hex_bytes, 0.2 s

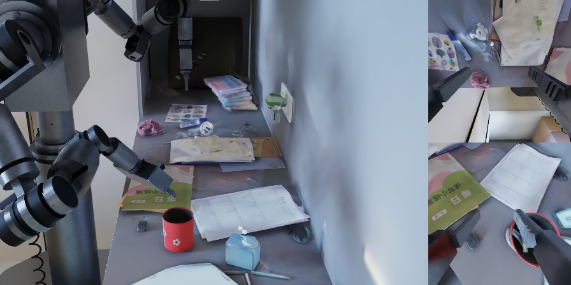R -130 686 1232, 47 75 46, 74 -5 -67, 44. L -105 575 1870, 0 100 0, 5 0 -100, 78. Camera 818, 0 40 92, 100 0 0

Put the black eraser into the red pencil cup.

6D26EC8A68CA6826F7712800800800800800800041
